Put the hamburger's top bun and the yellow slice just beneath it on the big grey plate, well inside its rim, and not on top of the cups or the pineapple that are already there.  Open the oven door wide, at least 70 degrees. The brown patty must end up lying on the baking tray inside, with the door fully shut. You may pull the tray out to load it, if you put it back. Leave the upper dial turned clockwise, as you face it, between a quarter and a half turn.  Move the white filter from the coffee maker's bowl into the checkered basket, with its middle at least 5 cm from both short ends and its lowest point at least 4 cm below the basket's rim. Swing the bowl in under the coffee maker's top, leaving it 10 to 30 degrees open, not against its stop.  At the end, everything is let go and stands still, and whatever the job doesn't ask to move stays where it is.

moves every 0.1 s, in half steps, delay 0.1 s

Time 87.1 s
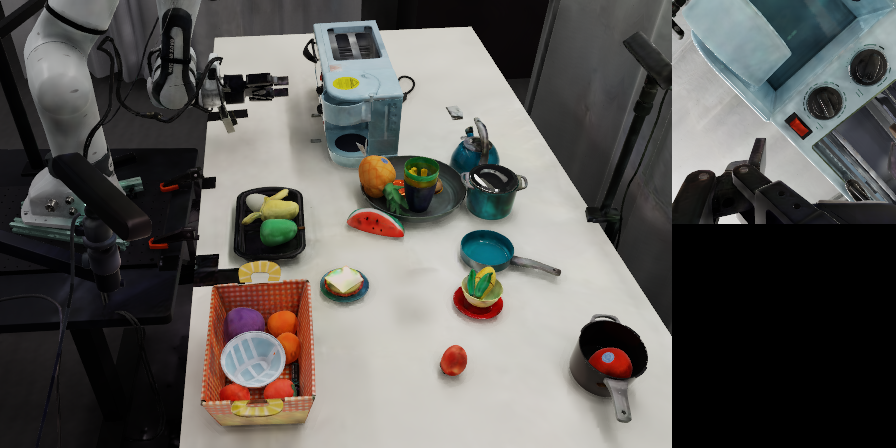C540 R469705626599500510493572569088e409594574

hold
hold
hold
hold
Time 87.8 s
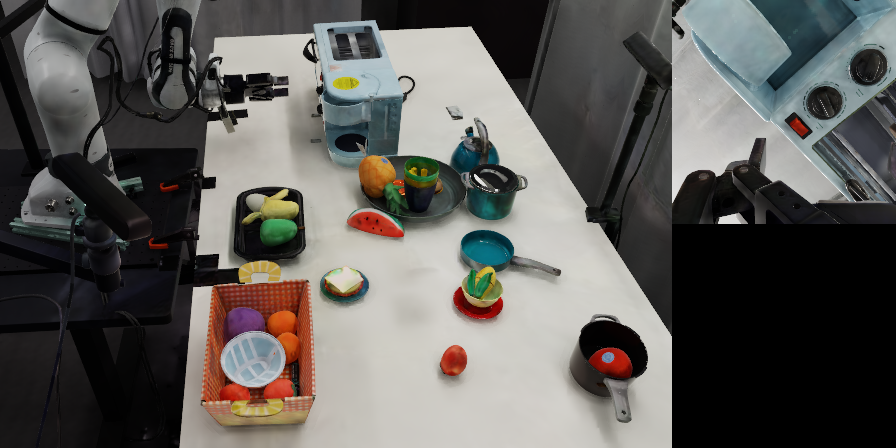C540 R469705626599500510493572569088e409594574

done
